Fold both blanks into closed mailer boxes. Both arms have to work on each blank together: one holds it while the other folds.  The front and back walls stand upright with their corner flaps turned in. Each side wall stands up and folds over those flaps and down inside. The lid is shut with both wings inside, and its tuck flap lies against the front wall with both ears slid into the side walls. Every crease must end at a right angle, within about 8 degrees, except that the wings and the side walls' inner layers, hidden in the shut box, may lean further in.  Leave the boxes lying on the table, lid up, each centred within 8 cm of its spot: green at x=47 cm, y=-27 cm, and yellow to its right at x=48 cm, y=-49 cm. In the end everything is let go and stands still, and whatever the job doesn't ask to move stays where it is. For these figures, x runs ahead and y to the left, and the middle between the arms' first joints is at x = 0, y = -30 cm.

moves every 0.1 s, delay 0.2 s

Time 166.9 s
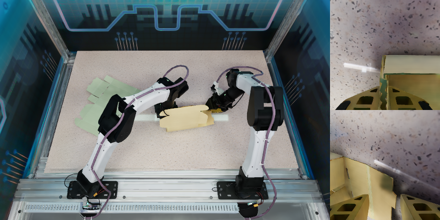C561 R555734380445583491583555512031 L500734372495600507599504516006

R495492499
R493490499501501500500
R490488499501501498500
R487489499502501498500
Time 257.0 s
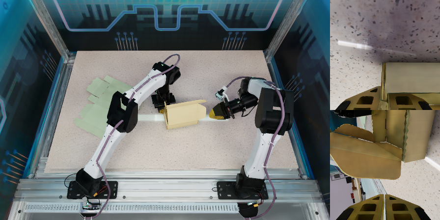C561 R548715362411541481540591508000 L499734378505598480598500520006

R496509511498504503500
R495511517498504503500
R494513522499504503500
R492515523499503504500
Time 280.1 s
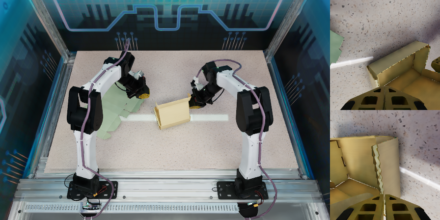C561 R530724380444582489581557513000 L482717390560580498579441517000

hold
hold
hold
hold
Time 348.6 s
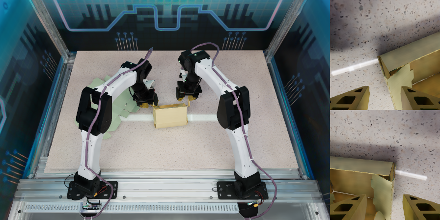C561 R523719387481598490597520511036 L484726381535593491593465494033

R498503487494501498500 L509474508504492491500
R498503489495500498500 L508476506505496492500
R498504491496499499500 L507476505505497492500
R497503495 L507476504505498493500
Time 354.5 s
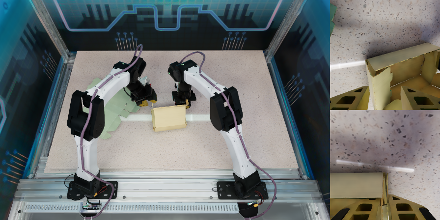C561 R522730381499599487599503511006 L485719382544590499589456511033

R501498501500500498515
R501495501
R501494501
R501494501
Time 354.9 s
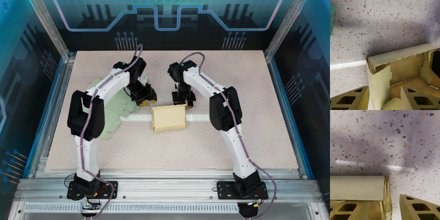C561 R522731381499599486599502510030 L485719382544590499589456511033

R502490499
R502486498500500498500
R501484498
R500482498
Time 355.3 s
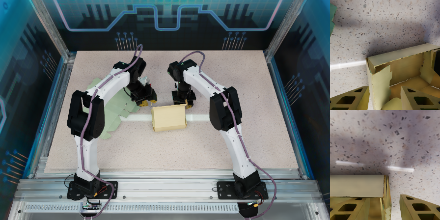C561 R522729382500599487599501510030 L485719382544590499589456511033

R500484498499498503500
R500487496498497506500
R500487496499496508500 L499500500
R499483497499495510500 L498500500499499500500
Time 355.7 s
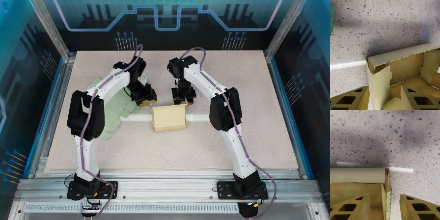C561 R522725382500599488599501511030 L485719382544590499589456511033

R499484498500496510500 L497501494497498505500
R499484500501497510500 L495502488496496509500
R510474509505498517500 L494503483494495512500
R519464518509498526500 L493502477493494514500
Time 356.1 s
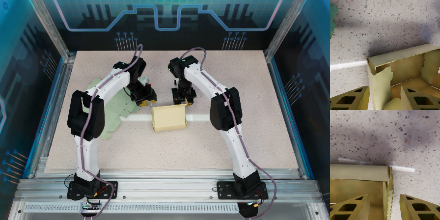C561 R521725382497599486599505513030 L484719382543590499590458511033

R531461520513500528495 L501505476490497517500
R534464519517501527495 L508508479487498519500
R531471514518500524492 L508505487490499514500
R527477514519499522495 L504501492494499509500
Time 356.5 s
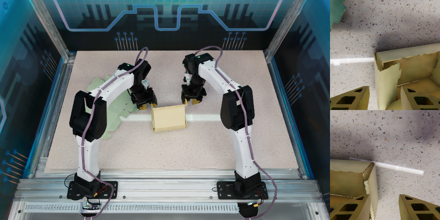C561 R532721384482598487598519509027 L484722377531595495594470515033

R518476505526500516490 L495495491496497505500
R514473493533503511490 L495491495498497503500
R510466483538504507492 L496491497499497503500
R508461487543505505494 L496491497499498502500
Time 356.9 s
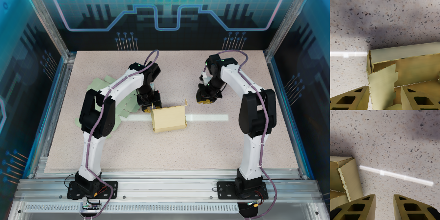C561 R545719379469595501595531506013 L488725375524597489596478515033

R494464490547497503495 L496491497499498502500
R480471487548489502495 L496491497
R471474483549484500500 L498492498
R470473483550483500500 L499493499
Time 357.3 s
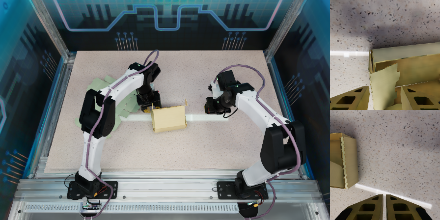C561 R547713366468591528595529516001 L487725375523597489597479516033

R464471494546488500500 L499495499
R456469505542494501500 L499496499
R448471511537498502505 L500497500
R448474508534501504500 L500497500
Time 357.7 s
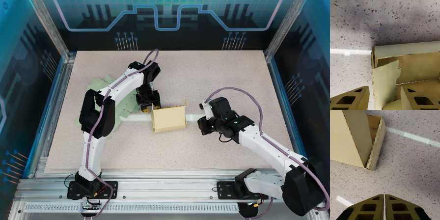C561 R537713353463578550589515542000 L487723375522597488597481517033

R453477513526504506500 L501497501
R458479519519506508500 L501497501
R460478524515507510500 L501497501
R456470525514505513500 L500497501
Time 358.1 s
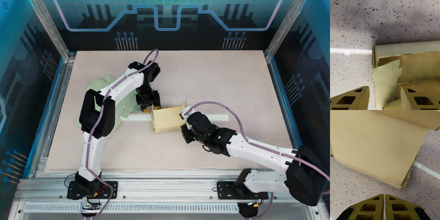C561 R520714350462568562585500553000 L486723374521597488597481517033

R463464521514503515500 L500497501
R475464517512503514500 L501497501
R486468514510503513500 L501497500
R488470512509502511500 L501497501
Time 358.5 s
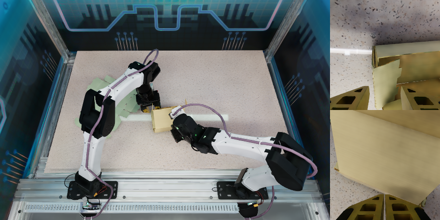C561 R512715353464566566586497551000 L486723374521597488597481517033

R488471511508502511500 L500497501
R488472511508502511500 L500497501
R489474510508501510500 L500498500
R491478507507500509500
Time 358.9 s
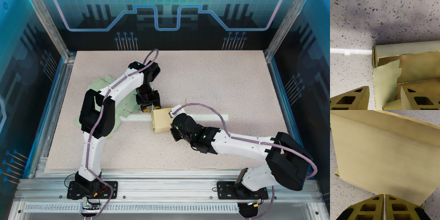C561 R511713354463563568587498549000 L487723374521597488597481517033

R493483505505500507500
R496487503504500505500
R498492501502500503500
R499496500
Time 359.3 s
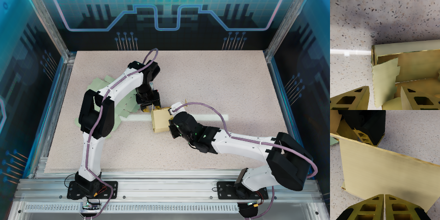C561 R509709356460557572587501548000 L487722374522597489597480517033

hold
R501502499
R501502499
R501502499
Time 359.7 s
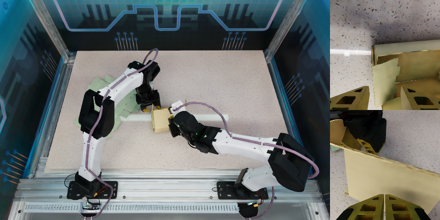C561 R508707357459555572587502548000 L487722375522597489596480517033

R501502499
R501502499
R501502499
R501502499
R501502499
R501502499
R492515486500502500500 L496502508499501501500
R484529472501504502500 L492502517498501502500
R479541473500503501500 L490506528496502505495
R483551485499504499500 L486515535494502509495
R487549498500505499500 L487523521492502510490
R486543501501505500500 L489523503491502508490
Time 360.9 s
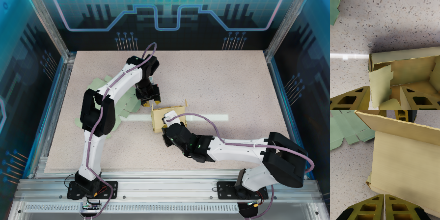C561 R500715347456555571586503551000 L487719385523597493596479517029

R486538500501503500500 L491522492491502506490
R489534501 L495522495494502505490
R490529504501503501500 L496528497495502505491
R489527505501503501500 L496533497494502505493
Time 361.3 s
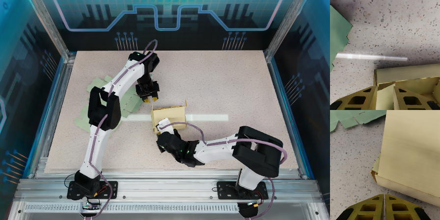C561 R496726347458556571587502549000 L485722387518598490597484518015

R492520504 L497538497494501506495
R494511504501502500500 L497541497494501505495
R496504506 L498536497494501505500
R497505508 L498530498495501504500
